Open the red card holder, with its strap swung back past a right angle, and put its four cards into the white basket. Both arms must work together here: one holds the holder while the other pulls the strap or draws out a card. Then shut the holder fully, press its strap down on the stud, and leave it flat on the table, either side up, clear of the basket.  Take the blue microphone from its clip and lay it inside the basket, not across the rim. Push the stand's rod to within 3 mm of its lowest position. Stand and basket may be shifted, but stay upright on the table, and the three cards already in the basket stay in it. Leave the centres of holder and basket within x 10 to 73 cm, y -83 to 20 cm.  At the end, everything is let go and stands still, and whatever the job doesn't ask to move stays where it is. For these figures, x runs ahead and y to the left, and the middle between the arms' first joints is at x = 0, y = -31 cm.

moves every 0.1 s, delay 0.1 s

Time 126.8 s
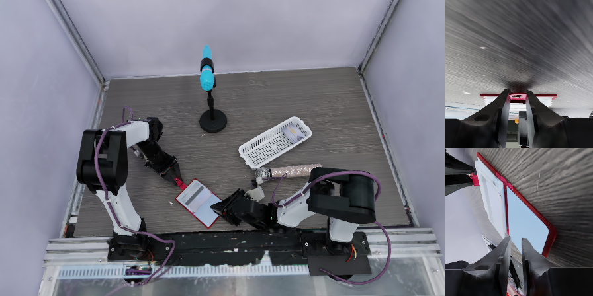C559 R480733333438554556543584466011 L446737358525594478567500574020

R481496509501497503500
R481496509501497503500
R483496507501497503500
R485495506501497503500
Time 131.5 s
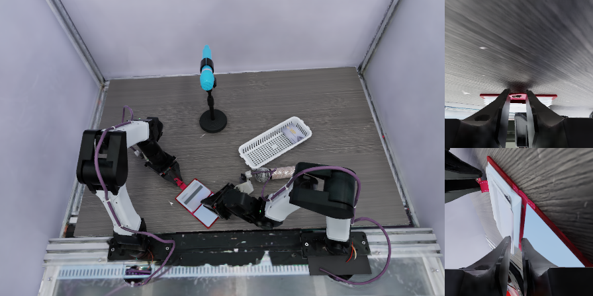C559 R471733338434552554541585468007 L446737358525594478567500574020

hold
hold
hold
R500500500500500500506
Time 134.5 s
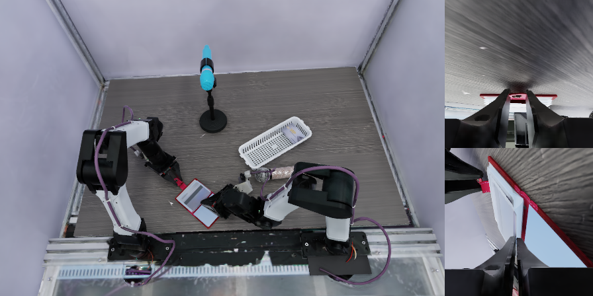C559 R471733338434552554541585468000 L446737358525594478567500575020

hold
R501501501500500499504
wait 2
R502501500
hold
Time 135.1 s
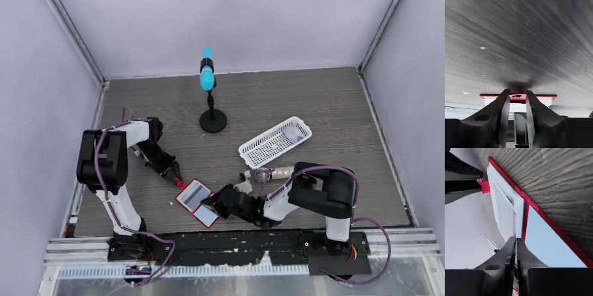C559 R470733338434552554541585467000 L446737358525594478567500575020

hold
hold
hold
hold
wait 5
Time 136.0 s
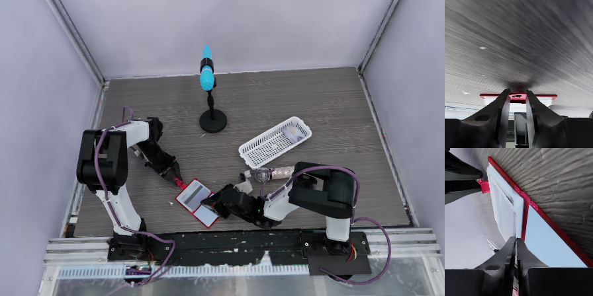C559 R471733338434553554541585467000 L446737358525594478567500575020

hold
R501501500500500500514
R501501500500500500509
R501500500500500500507
hold
R499498499
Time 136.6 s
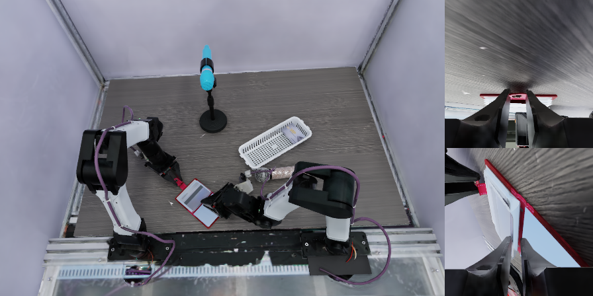C559 R471734338435554554543584467008 L446737358525594478567500575020

R498498499
R498497499
R498497500
R498497500
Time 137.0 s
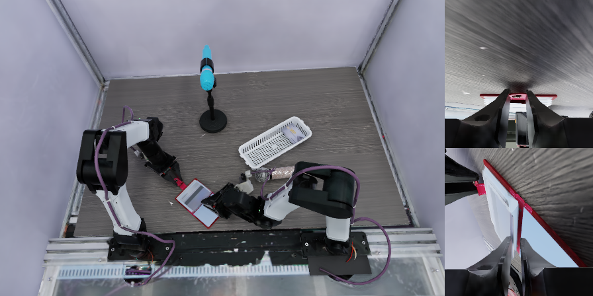C559 R471734338435554554543584467008 L446737358525594478567500575020

R498497500
R498497500
R498497500
R498498500
R498499500
R497500501
R496501502
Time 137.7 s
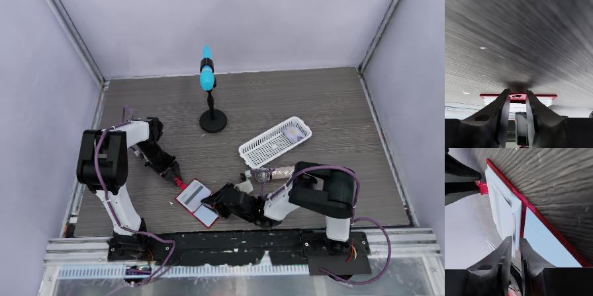C559 R471734338435553554542585467008 L446737358525594478567500575020

R496502502
R496502502
R496502502
R496503502
R496502502
R496502502
R496502502
R497503502
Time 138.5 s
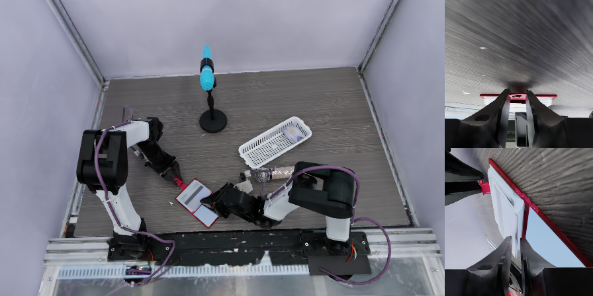C559 R470733339434552554541585468008 L446737358525594478567500575020

R499503501
R500502500
hold
hold
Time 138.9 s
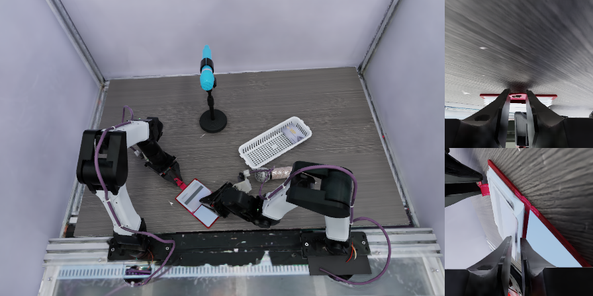C559 R470734339435553554541585467008 L446737358525594478567500575020

R500501500500500500495
R501501500500500500495
R501501500500500500495
R501501499500500500495
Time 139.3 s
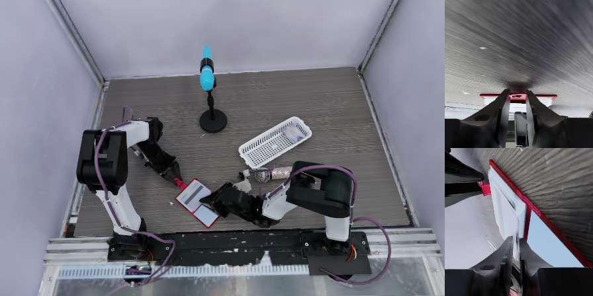C559 R470733339434552554541585468005 L446737358525594478567500575020

R501502499
R501502499500500499504
R501502499
R502502499
R501502499
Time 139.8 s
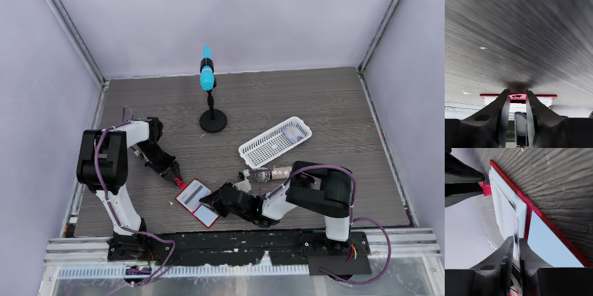C559 R470733339434552554541585468005 L446737358525594478567500575020

R501502499
R502502499
R501502499
R501502499
R501502499
R501502499
R501502500
R502502500
R502502500
R501502500
R501502500
R502502500
hold
R501502500
hold
R501501500
R501501500
R501501500
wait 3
R501501500500500500514
hold
hold
R501500499500500500492
R501501499500500500494
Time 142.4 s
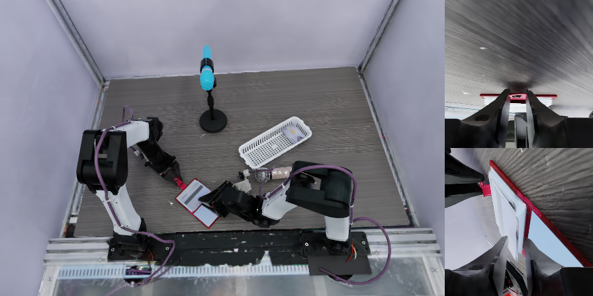C559 R470734339435553555541585468016 L446737358525594478567500575020

R501500499500500500493
hold
hold
hold
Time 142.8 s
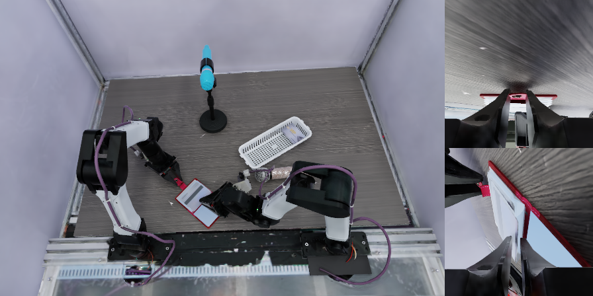C559 R470734339435553555542585468008 L446737358525594478567500575019

hold
hold
hold
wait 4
R500499500500500501505
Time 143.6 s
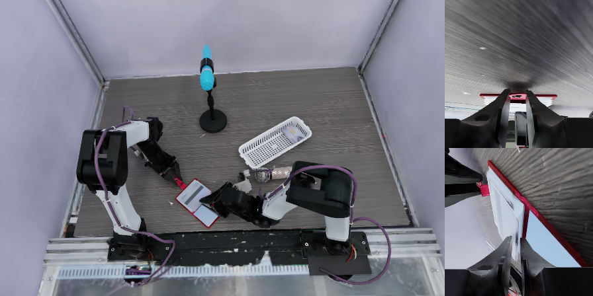C559 R470734339435553555542585468008 L446737358525594478567500575020

R500499500500500501505
R500499499
R500499499
R500499498
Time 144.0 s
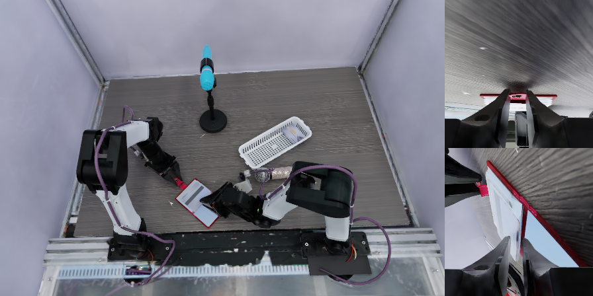C559 R470734339435553555542585468012 L446737358525594478567500575020

R501499499
hold
hold
hold
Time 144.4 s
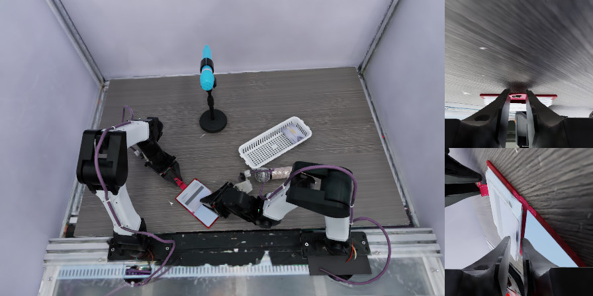C559 R471734339435552555541585468012 L446737358525594478567500575020

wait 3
R501499500
R501499500
R502499499
R502498499
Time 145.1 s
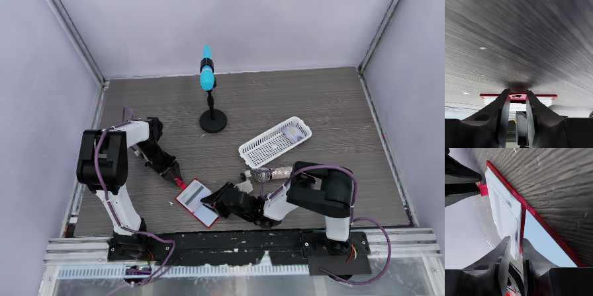C559 R471734339435552555541585468012 L446737358525594478567500575020

R501498499
R501498499
R499498500
hold
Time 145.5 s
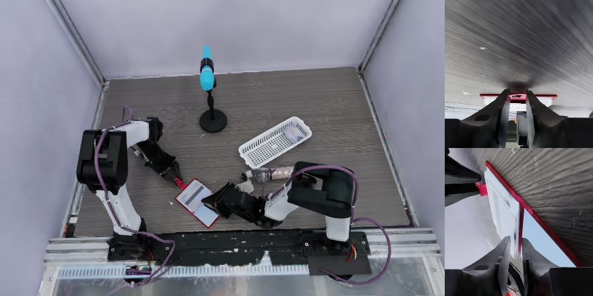C559 R472734339435553555541585467012 L446737358525594478567500575020

hold
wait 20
R499499500500500500495
R499499500500500500495
R499499500500500501495
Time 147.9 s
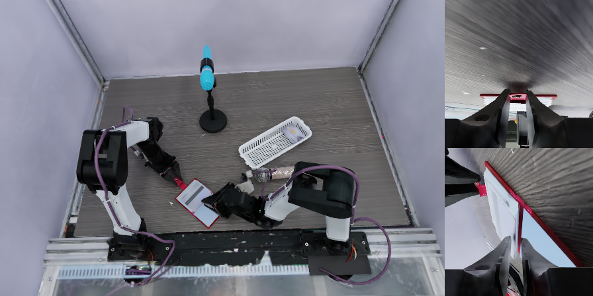C559 R472735338436553555542584467005 L446737358525594478567500575020

R499497500
R499497501
R499497501
R499497501
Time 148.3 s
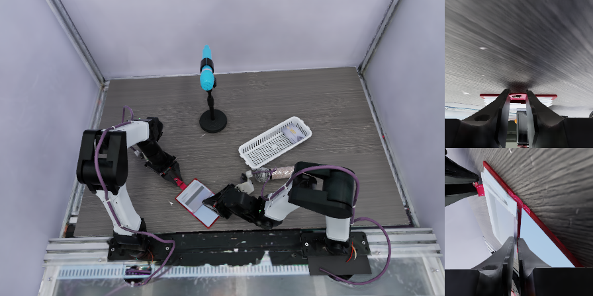C559 R472735338436554555542584467002 L446737358525594478567500575020

R499497500500500501496
R499497500
R499498500
R499498500501500501504
R499498500
R499498500
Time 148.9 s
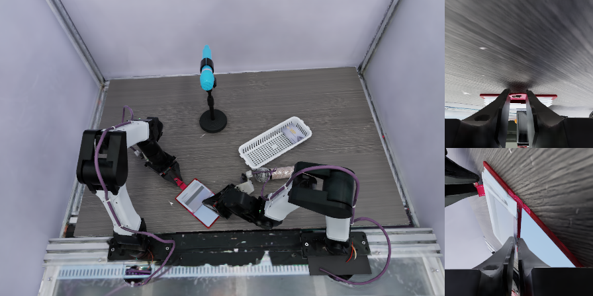C559 R472734338435553555542585467002 L446737358525594478567500575020

hold
hold
hold
hold
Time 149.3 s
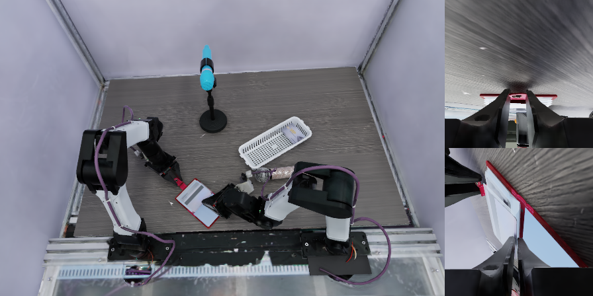C559 R472734339435553555541585467002 L446737358525594478567500575020

hold
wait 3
R505501497
R509501493
R514500489
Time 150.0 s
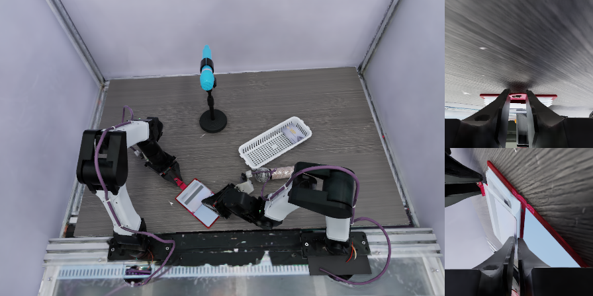C559 R472734338435552555541585467002 L446737358525594478567500575020

R517500487
R522499483
R525499481
R519500486
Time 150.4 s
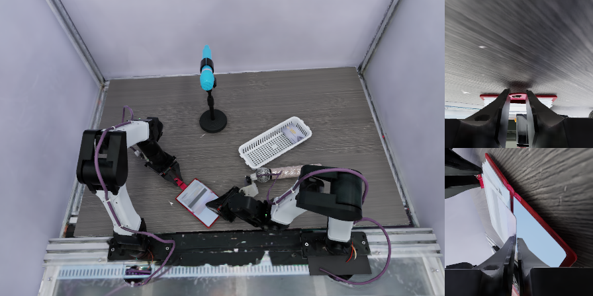C559 R477732334434551556541586469001 L446737358525594478567500575020

R518500487
R517503489497501498500
R520504488497501498500
R517503491497502498500
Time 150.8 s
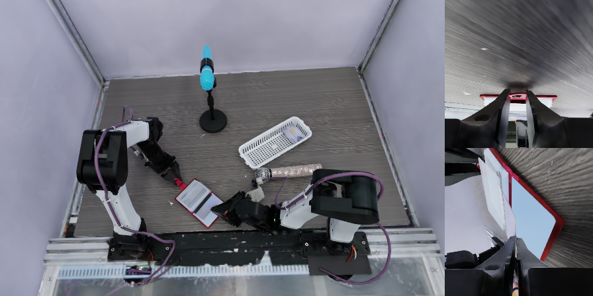C559 R481729329432549555540587471001 L446737358524594478567500574020

R516506494497503497500
R516510495497503496500
R518512495497503495500
R518512496497503495500
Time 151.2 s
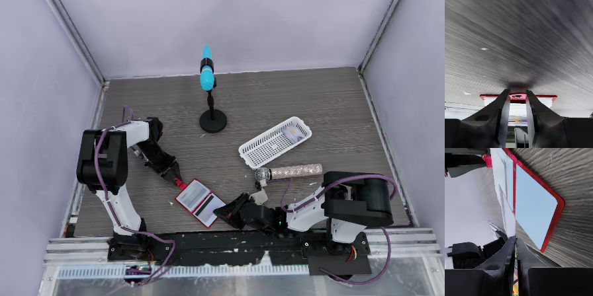C559 R483727327432548555538588471000 L446737358524594478567500574020

R517510496497503495500
R516510496497502495500
R515512498497502495500
R513514500497502495500
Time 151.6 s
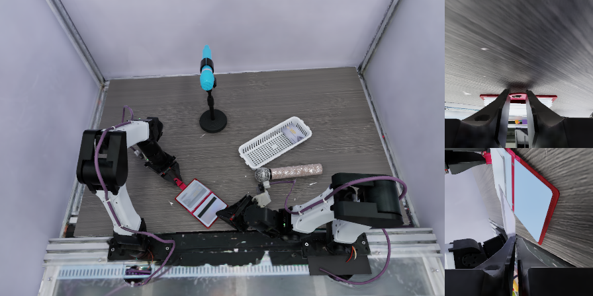C559 R485726325431548555538588470000 L446737358524594478567500574020

R511516501498503495500
R510515501498503495500
R509514501498502495500
R509515501497502495500
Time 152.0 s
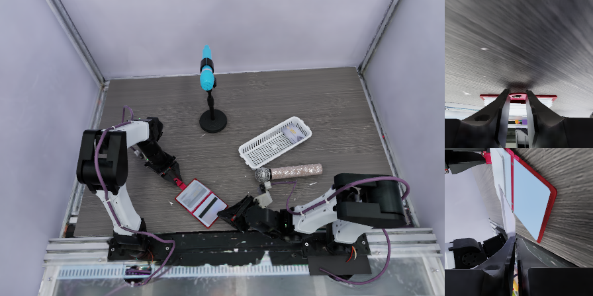C559 R485726325432548555538588470000 L446737358524594478567500574020

R509514501498502495500
R507511501498501496500
R504508500499501497500
R502505501
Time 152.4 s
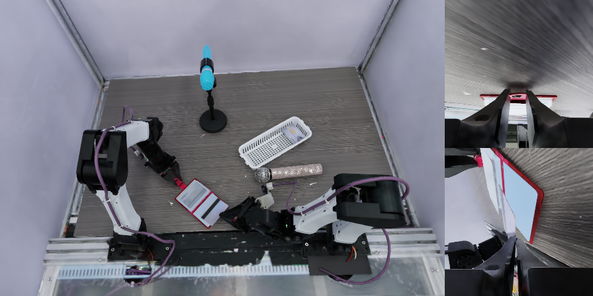C559 R487729325434551555540586468000 L446737358524594478567500574020

R500503500
hold
hold
R499498500
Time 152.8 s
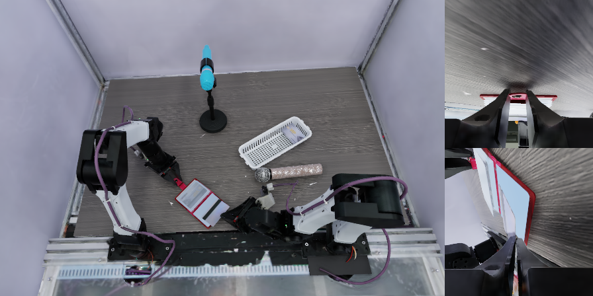C559 R488730325435553555542585468000 L446737358524594478567500574020

R499498500
R499498500
R499498500
R499498500
R499498500
R499498500
R499498500
R499498500
R499498501
R499498500
R499498500
R500489501498501499490
R501479503497502498500
R502469504495503497500
R502464506494504496500
R508470508493505492500
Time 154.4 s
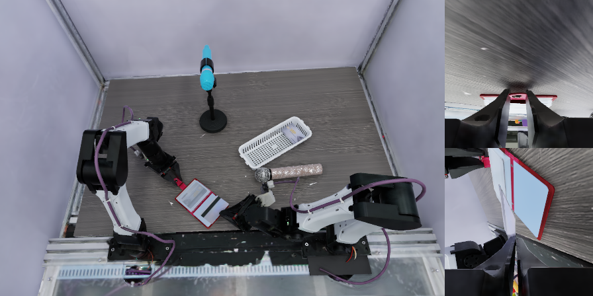C559 R486720326435551556538586466000 L446737358524594478567500574020

R515478508491505488500
R526485518489506485500
R535487528488506485500
R545494541486506485500
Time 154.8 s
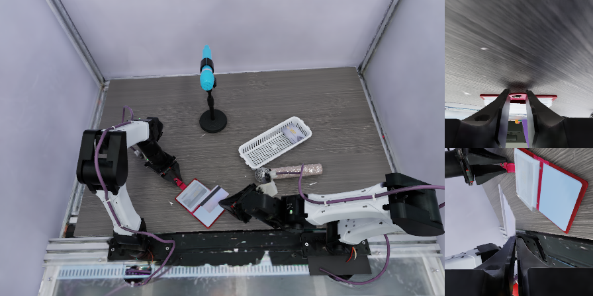C559 R490709333443558558539581457000 L446737358524594478567500574020

R550500544485504485500
R551503543485502485500
R548502540485499486500
R545499538485497488500
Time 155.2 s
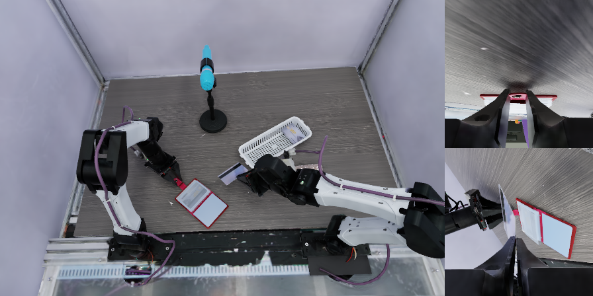C559 R506707353459570558539571442000 L446737358524594478567500574020

R543498538485496489500
R542499538485496489500
R541499538484496490500
R538500536486496491500
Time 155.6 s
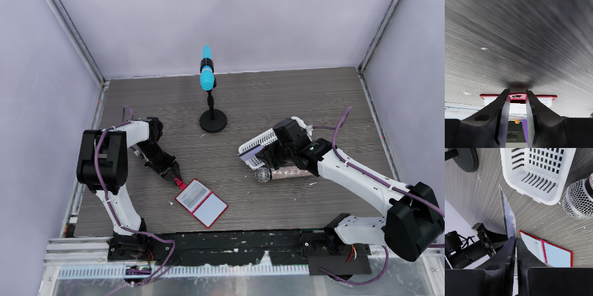C559 R521705371470580552541560431000 L446737358524594478567500574020

R536501534486496493500
R529511524489495495500
R522518517491494497500
R514523509494494499500
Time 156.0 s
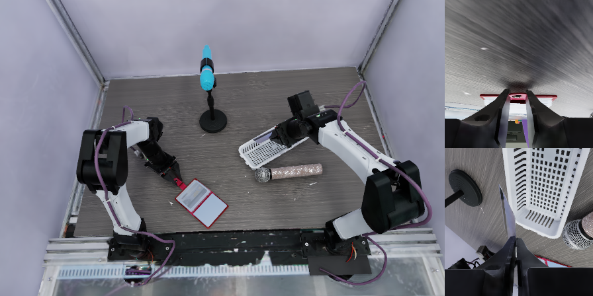C559 R532707384478587545542550424000 L446737358524594478567500574020

R509523507496494501500
R503514505498495502500
R500508503500495502500
R497505499499495502500
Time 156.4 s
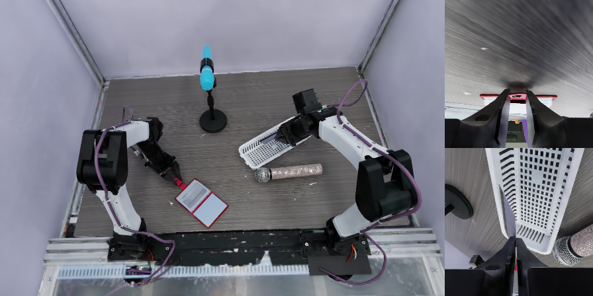C559 R535712386479588542544547424000 L446737358524594478567500574020

R497504498499496502500
R497504497498497502500
R497504497498497502500
R498504497498497502500
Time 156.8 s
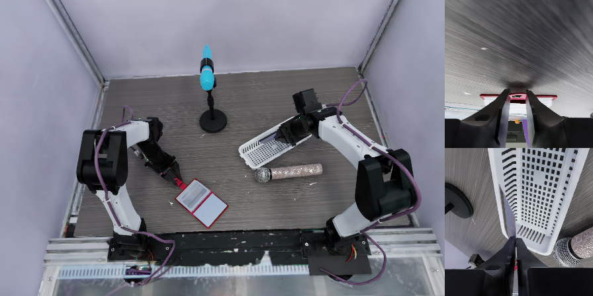C559 R535712386477588542545548425000 L446737358524594478567500574020

R499503498
R500502498
hold
hold
